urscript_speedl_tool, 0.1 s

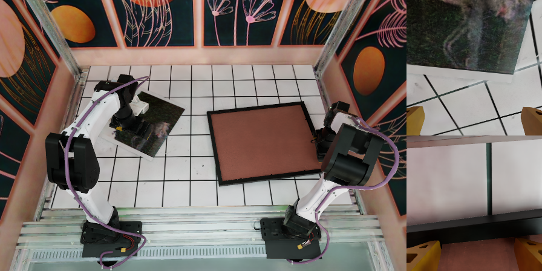R 464 922 467, 14 99 6, -1 6 -100, 60. L -252 823 488, 1 100 5, 93 1 -36, 78. Camera 948, 0 87 50, 100 0 0

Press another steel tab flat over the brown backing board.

speedl(in_tool([-0.015, 0.011, 0.017, -0.14, -0.08, 0.00]), a=5) # right
rq_move(90) # right
speedl(in_tool([0.000, 0.000, 0.000, 0.00, 0.00, 0.00]), a=5) # left
rq_move(37) # left
